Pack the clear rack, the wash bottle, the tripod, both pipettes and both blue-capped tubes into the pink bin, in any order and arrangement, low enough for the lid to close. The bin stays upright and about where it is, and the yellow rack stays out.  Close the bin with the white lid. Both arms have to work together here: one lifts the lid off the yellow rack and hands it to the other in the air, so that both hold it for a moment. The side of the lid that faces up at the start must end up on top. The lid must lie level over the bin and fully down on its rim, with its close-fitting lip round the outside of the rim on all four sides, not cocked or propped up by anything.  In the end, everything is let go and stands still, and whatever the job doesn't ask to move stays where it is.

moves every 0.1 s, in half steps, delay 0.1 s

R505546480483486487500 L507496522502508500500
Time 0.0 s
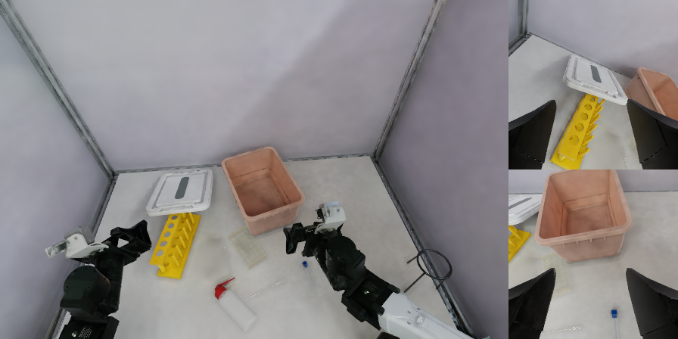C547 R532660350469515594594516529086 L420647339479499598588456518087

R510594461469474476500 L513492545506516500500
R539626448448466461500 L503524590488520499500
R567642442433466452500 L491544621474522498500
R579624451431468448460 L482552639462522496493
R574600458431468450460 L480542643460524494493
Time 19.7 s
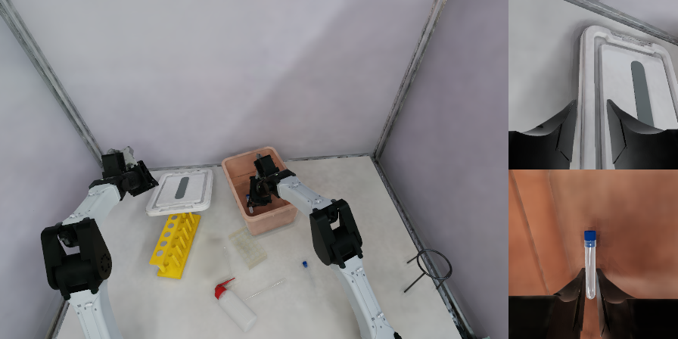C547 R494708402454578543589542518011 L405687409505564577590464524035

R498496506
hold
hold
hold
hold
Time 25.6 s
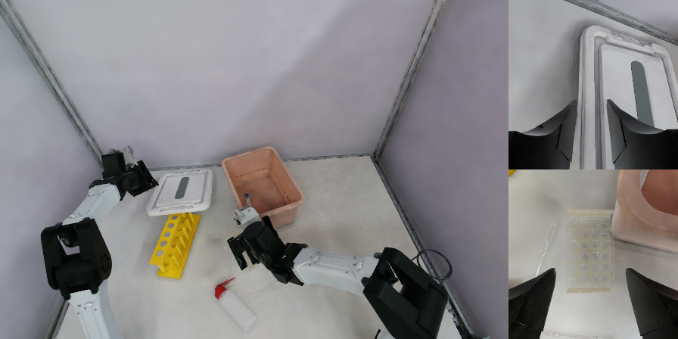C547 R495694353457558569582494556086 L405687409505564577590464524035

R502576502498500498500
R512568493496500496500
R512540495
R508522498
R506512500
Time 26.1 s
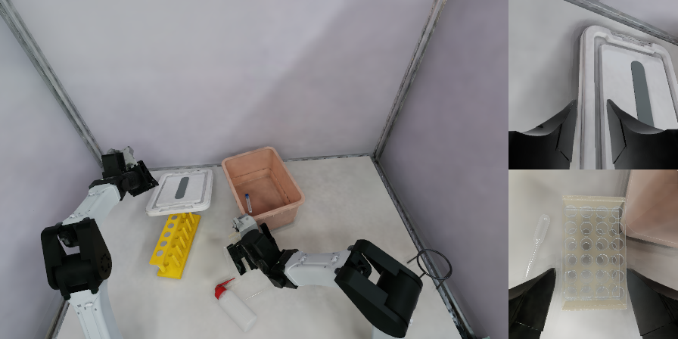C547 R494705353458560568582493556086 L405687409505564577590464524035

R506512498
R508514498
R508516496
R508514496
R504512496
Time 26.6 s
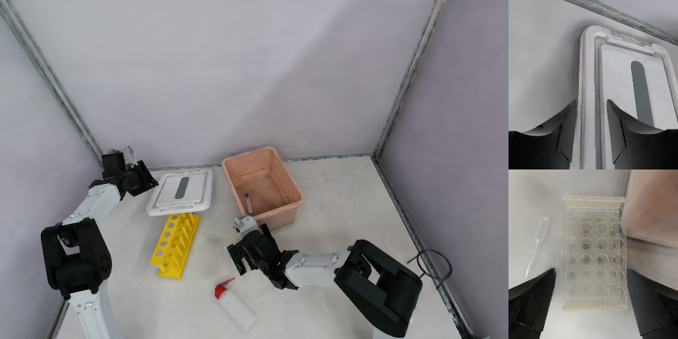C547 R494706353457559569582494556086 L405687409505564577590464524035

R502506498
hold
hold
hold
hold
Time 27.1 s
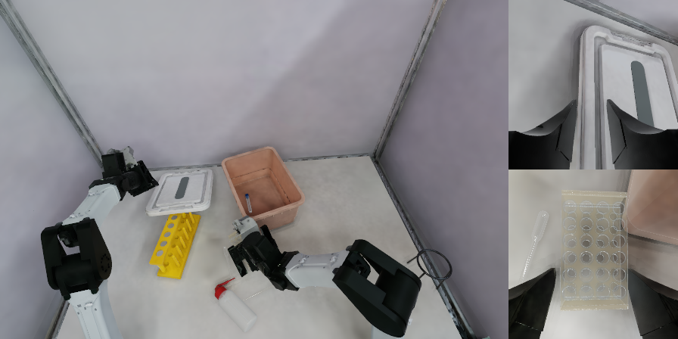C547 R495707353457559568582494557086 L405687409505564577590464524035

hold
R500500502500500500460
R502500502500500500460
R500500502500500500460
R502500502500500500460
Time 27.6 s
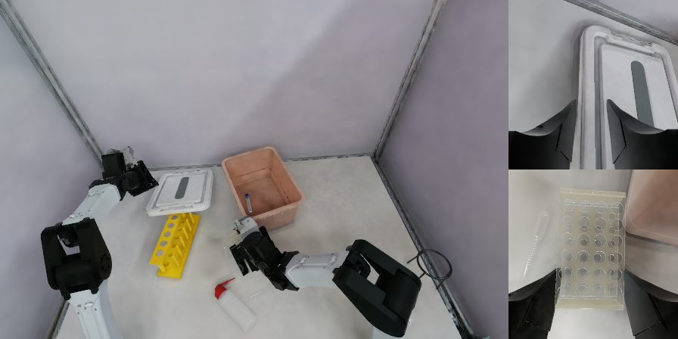C547 R494707353457559568582494557072 L405687409505564577590464524035

R502500502500500498460
R502500502500500500460
R513498481496504494490
R522494463493506488490
R525468444493506490490
R528440432496508492490
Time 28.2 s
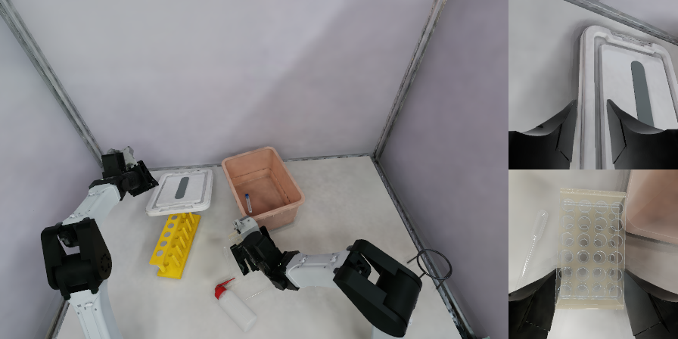C547 R495707352458560568582493557072 L405687409505564577590464524035

R514426435498510496490
R503420450502514500490
R494416458502518500490
R484406463502518500490
R472370472502518502490
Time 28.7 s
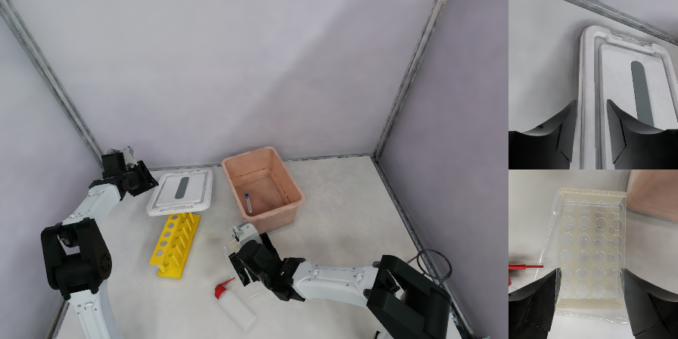C547 R497699342461563567582492556072 L405687409505564577590464524035

R469344478504516504490
R476324503504518506490
R487320523504516506490
R512334563504518506490
R526350595502518504490
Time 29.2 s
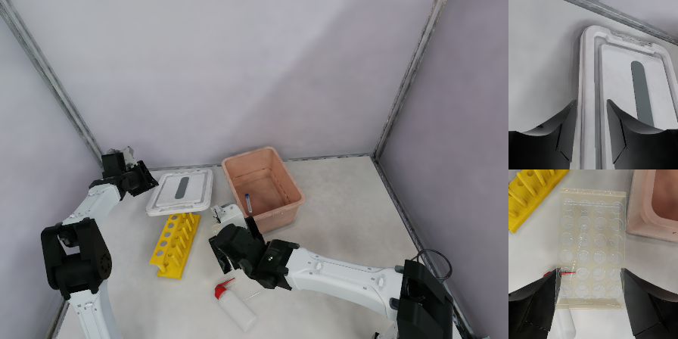C547 R486669341460559571585495552072 L405687409505564577590464525035

R550396637502524500490
R555432653500522498490
R559484651498520496490
R557512647498516496490
R550544639498516496490
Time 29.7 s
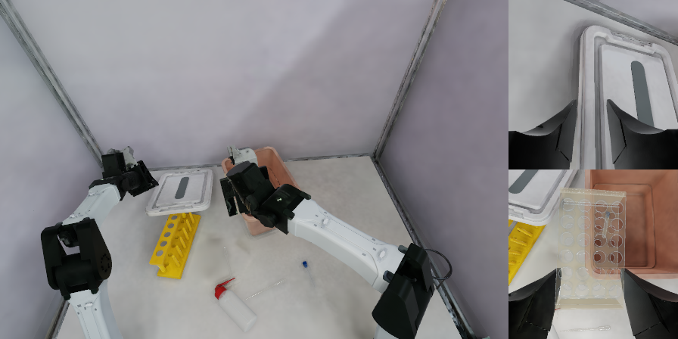C547 R495652371472555579594498535072 L405687409505564577590464525035

R542560636498514496490
R526570629502512500490
R513572625504510502490
R502568610506508504490
R494564601508504506490
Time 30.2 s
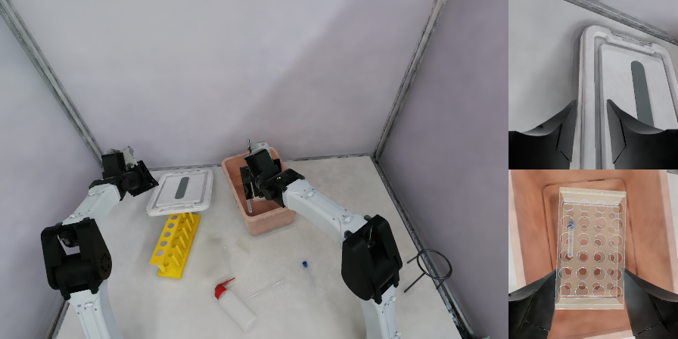C547 R506674395485563576597494523072 L405687409505564577590464525035

R491554581508500506490
R488546569510498505490
R486536561510498507490
R483530559512500507490
R485528549512500507490
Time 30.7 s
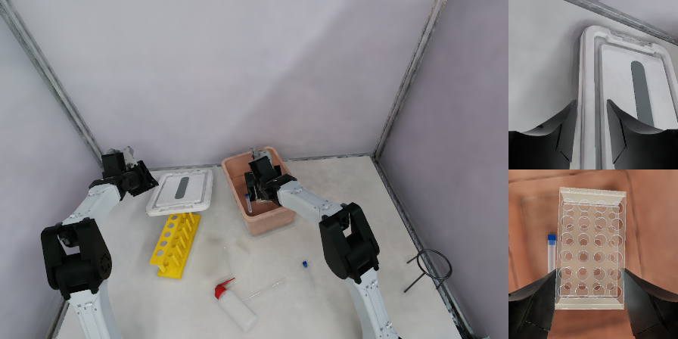C547 R508694407488566574597493522072 L405687409505564577590464525035

R486528539512500505490
R489522525508500504490
R493522512506500502490
R496516506
R498510502
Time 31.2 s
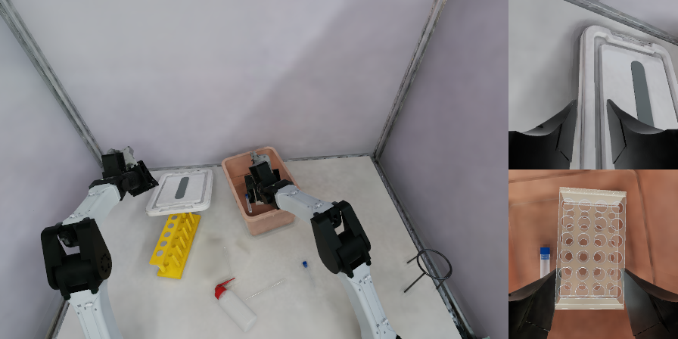C547 R507702411488564576598494521072 L405687409505564577590464525035

R496500504
R496494504
R496494504
R496494504
R498496504
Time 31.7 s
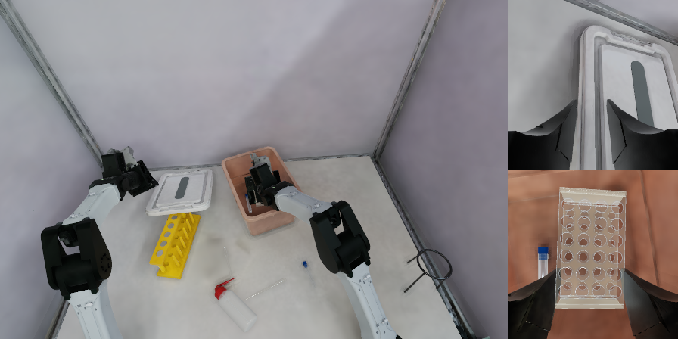C547 R507703411488564576598494521072 L405687409505564577590464525035

R498496502
hold
hold
hold
R500498500500500500515
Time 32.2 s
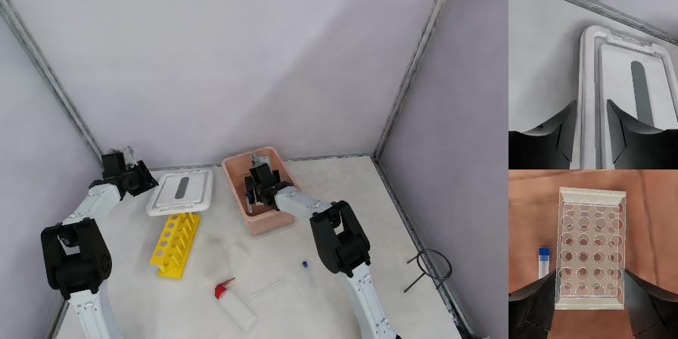C547 R507703411487563576598494521072 L405687409505564577590464525035

R498498500500500500515
R500498500500500500514
hold
hold
hold
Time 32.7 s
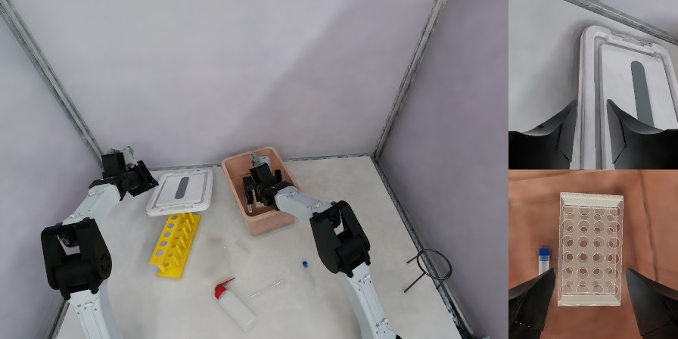C547 R507703411487563576598494521086 L405687409505564577590464525035

hold
R504486494496500496500
R507472488492500494500
R511442477492502494500
R512410471494502496500
R515388451
R518360435498502500500
R511336411498496506500
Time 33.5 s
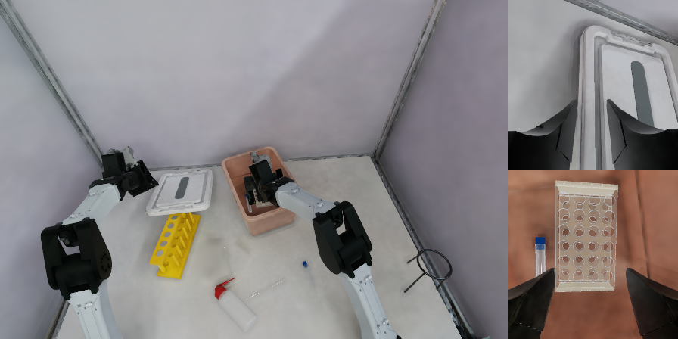C547 R510699408490568572597491521086 L405687409505564577590464525035

R505336385494492508500
R498362356485484511500
R491390340477480511500
R480420327471474516492
R471438319469470518492
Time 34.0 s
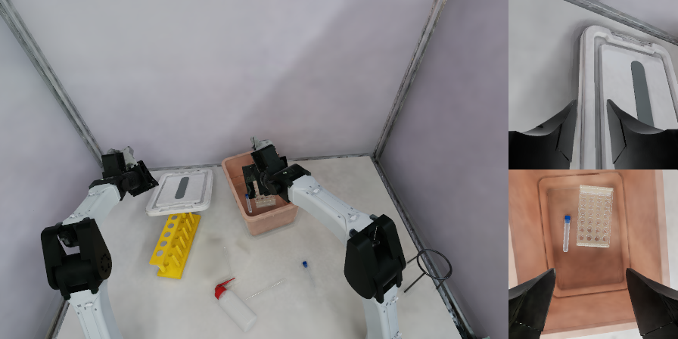C547 R509669390481567572596496529085 L405687409505564577590464525035

R459464314467468520493
R449478315469466522500
R443504317469464524500
R441524321469464524500
R444542327467466524500
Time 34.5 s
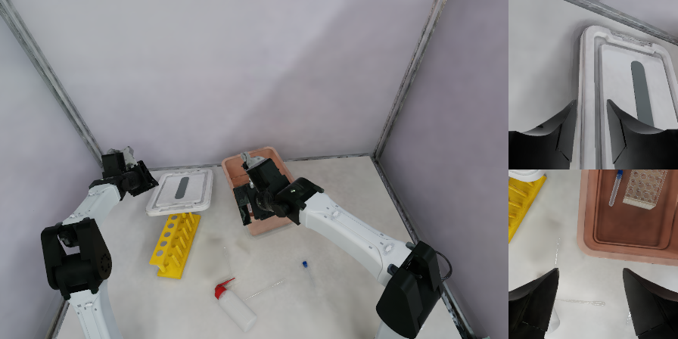C547 R500663359461573556587510548078 L405687409505564577590464525035

R440542337471468526500
R441548345473470526500
R443550349476472527500
R452554357477474523500
R458556364479478521500
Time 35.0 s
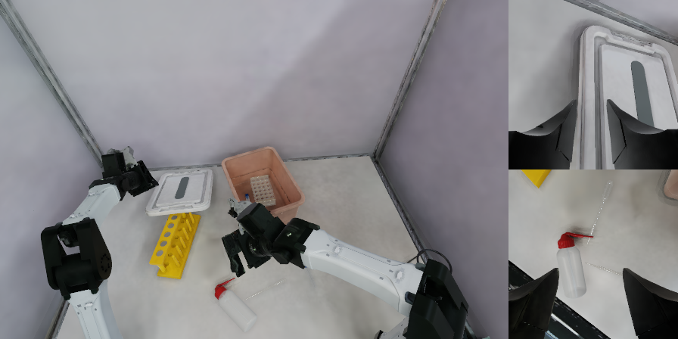C547 R492676332447577536576523561078 L405687409505564577590464525035

R467550386483484517500
R476546401485488513500
R486530429488492509500
R493518446490496507500
R494502466492498506500
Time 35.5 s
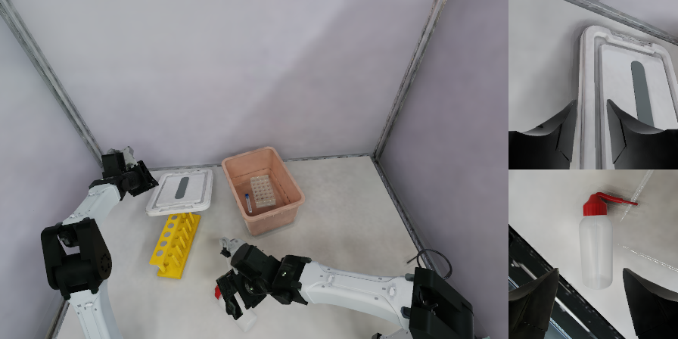C547 R488690310442579521567531568078 L405687409505564577590464525035

R497494478494500506500
R499490486494500506500
R501492486494500506500
R501492486494500504500
R503492486494500504500
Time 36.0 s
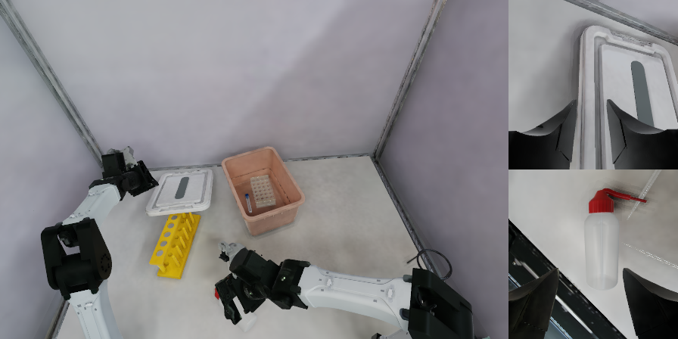C547 R487691308441578520566532568078 L405687409505564577590464525035

R501492486496500504500
R501496488
R502500492
hold
hold
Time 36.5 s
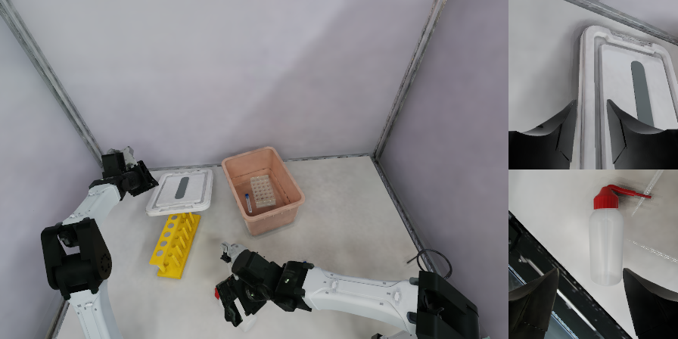C547 R487690306439577519565535567078 L405687409505564577590464525035

hold
hold
R488512509502500504500
R477522515505498510500
R477544515505498510500
R481564515504498506500
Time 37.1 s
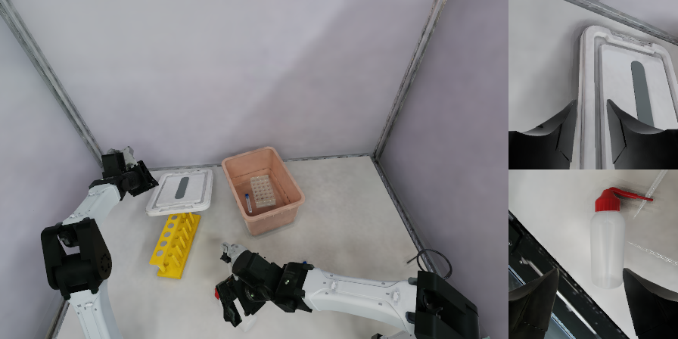C547 R486691306437575519564536568078 L405687409505564577590464525035

R492576508502498500500
R498576506500498496500
R502558504500498496500
R504544504500498496500
R502526504
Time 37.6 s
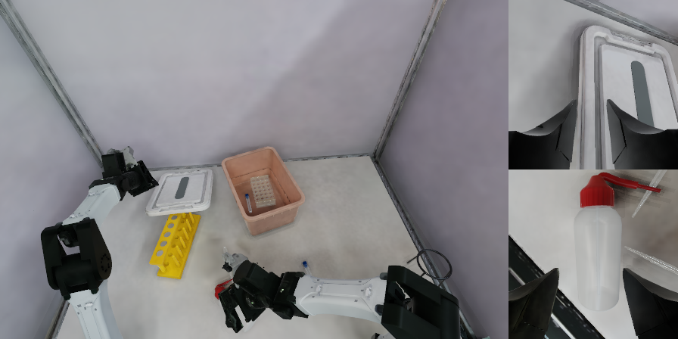C547 R487704306439577518565536567078 L405687409505564577590464525035

R500516506
R498512506
R500512506
R502514506
R502514504
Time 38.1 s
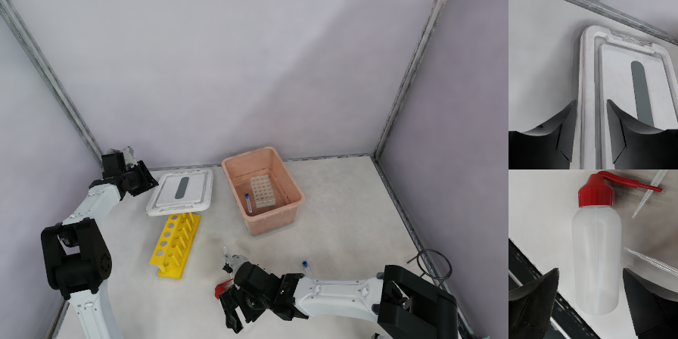C547 R486705306438576518564536568078 L405687409505564577590464525035

R504512504
R502506504
R502500504
R500500504
hold
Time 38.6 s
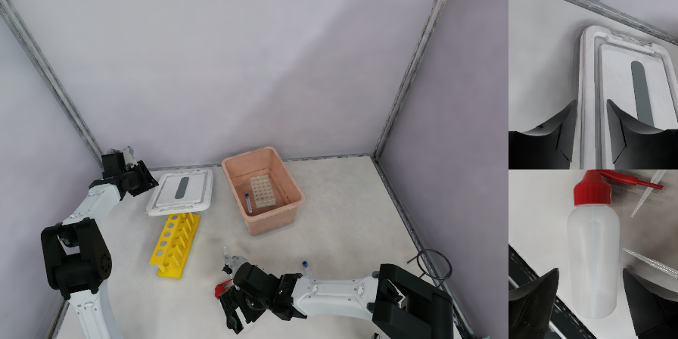C547 R487707306439577518564535568078 L405687409505564577590464525035

hold
hold
hold
R500500500500500500460
R500500502500500500460
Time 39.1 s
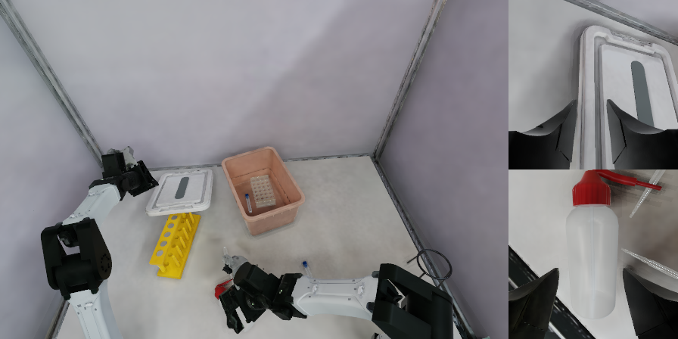C547 R487707306439577518564535568072 L405687409505564577590464525035

R500498502500500500460
R500498500500500500460
R498498500500500500460
R498498500500500500460
R520488495493502490490
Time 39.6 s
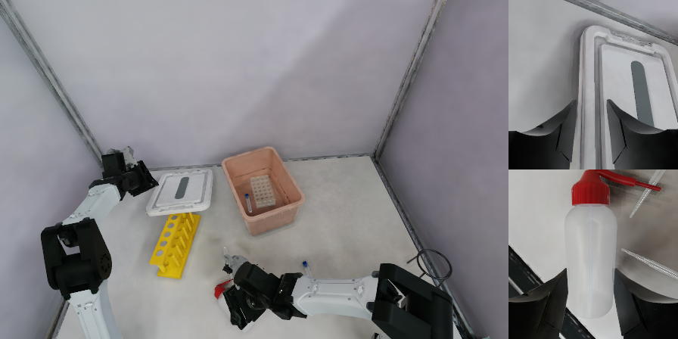C547 R487707306439577518564535568051 L405687409505564577590464525035

R541478488489504481490
R542428506487508481490
R537378524487514487490
R519336559490518501490
R509318578494522508490
R515338591492524508490
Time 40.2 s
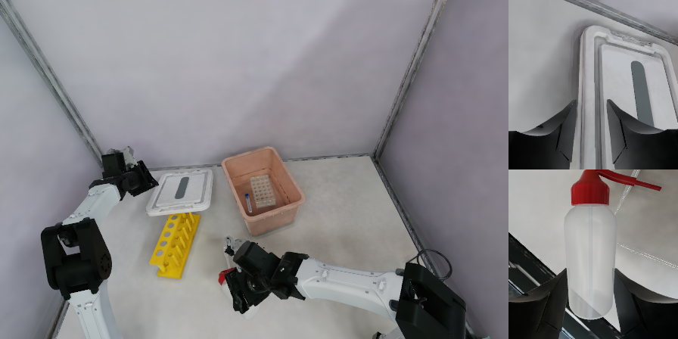C547 R490691314444581519571535561051 L405687409505564577590464525035

R520360595490524507490
R522384607488524505490
R521404619488524505490
R520426633488524505490
R520436641490524507490
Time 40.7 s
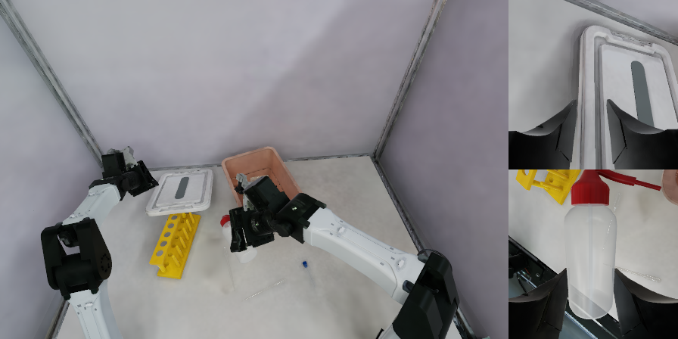C547 R490663340441575530578542547051 L405687409505564577590464525035

R521458649492524508490
R521476655495524510490
R519504653497524510490
R515520651497522510490
R508534638499520512490
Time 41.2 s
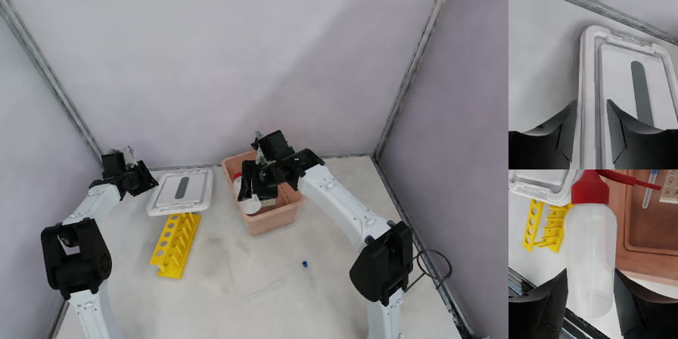C547 R495659375444572540583547530051 L405687409505564577590464525035

R499536626503518514490
R492544603505516514490
R481542593507514516490
R474544576509510514490
R472546568511506513490
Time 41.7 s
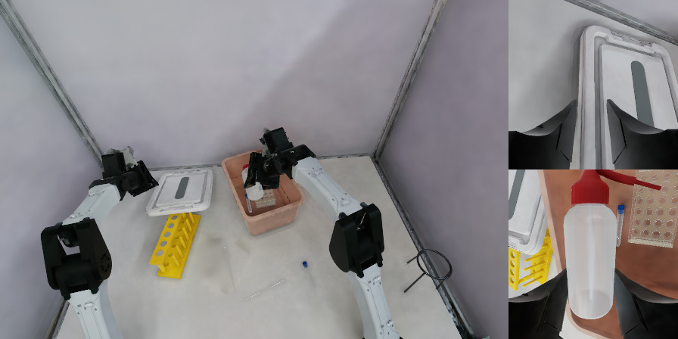C547 R497675397448573544585549520051 L405687409505564577590464525035

R473544552509504512490
R474540542509504512490
R478542531507502510490
R479548523504502508490
R479554515502502508490
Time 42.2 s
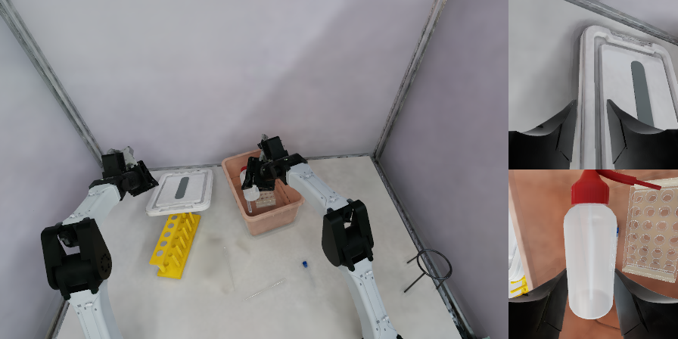C547 R494687404447570547584550521051 L405687409505564577590464525035

R479558511500502506490
R482552501498502504490
R486544497496502504490
R488524495
R490508499
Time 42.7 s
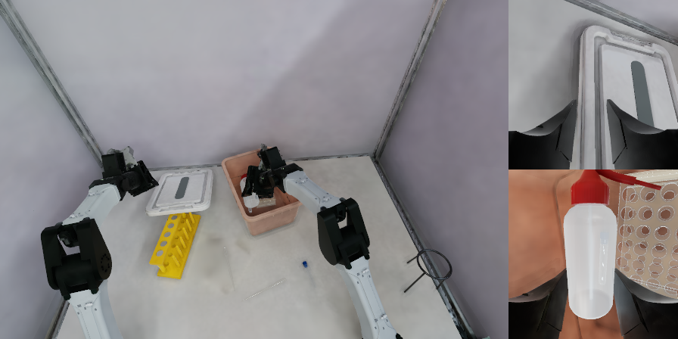C547 R494698405447571547584550520051 L405687409505564577590464525035

R490508495
R492508494
R492506494
R492506494
R494506494
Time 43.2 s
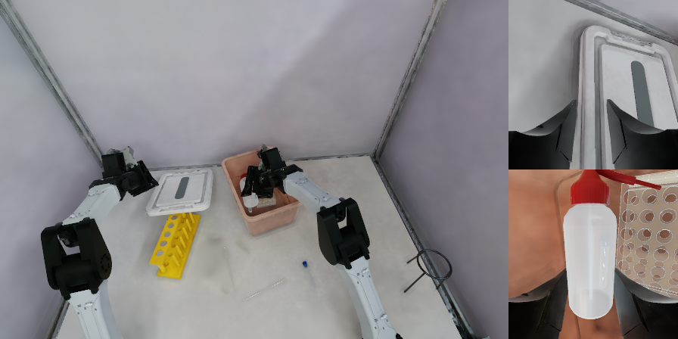C547 R493698406446570547584551520051 L405687409505564577590464525035

R496506494
R498506494
R500506492
R500506492
R502506492
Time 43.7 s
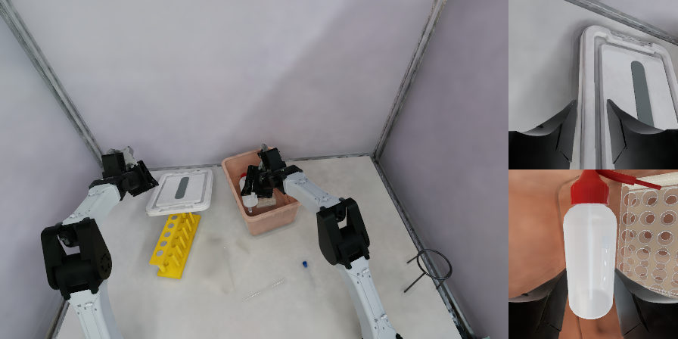C547 R493698406446569548583552519051 L405687409505564577590464525035

R502506492
R502506492
R502504492
R502504492
R502504492
R502504492496500498514
R502504494496500498510
R500500496498500498510
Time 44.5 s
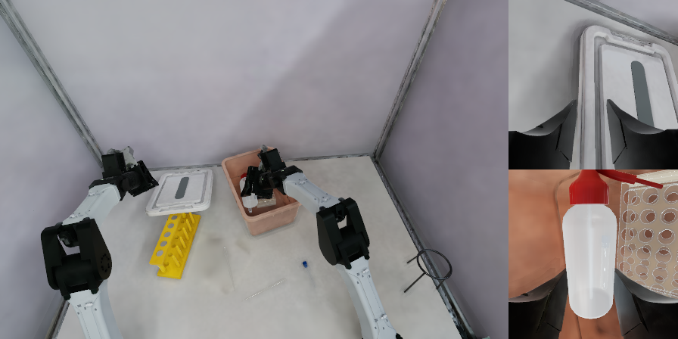C547 R493699406446569548583552519051 L405687409505564577590464525035

R498492506
R497488512508498502500
R495486514508498502500
R497472510506498502500
R498460506502498500500
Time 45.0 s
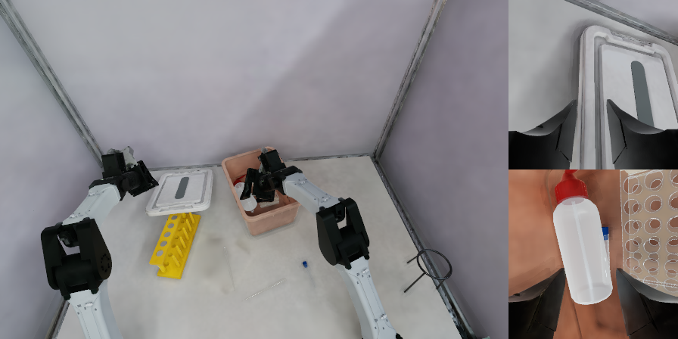C547 R494700403447572544584552516061 L405687409505564577590464525035

R506438498
R511424489
R526418468
R539398452502498498500
R555366439508498496500
